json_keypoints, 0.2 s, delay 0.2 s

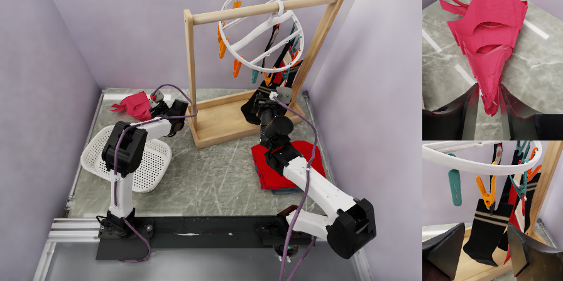R 369 -209 368, 98 -11 18, -12 -99 2, 55. L 481 239 100, 64 70 -32, 73 -68 -2, 27. Camera -176 5 957, 52 -2 -85, 0 -100 2
{"right": {"points": [252.2, -195.8, 346.3, 373.8, -172.3, 367.6, 365.0, -246.4, 368.9]}, "left": {"points": [404.0, 155.6, 137.7, 498.5, 223.1, 99.4, 464.0, 255.4, 100.2]}}

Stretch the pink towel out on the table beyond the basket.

{"right": {"points": [252.2, -195.7, 346.5, 373.8, -172.7, 367.8, 365.0, -246.0, 369.1]}, "left": {"points": [409.6, 158.4, 136.8, 489.2, 228.0, 79.2, 474.7, 241.9, 79.5]}}
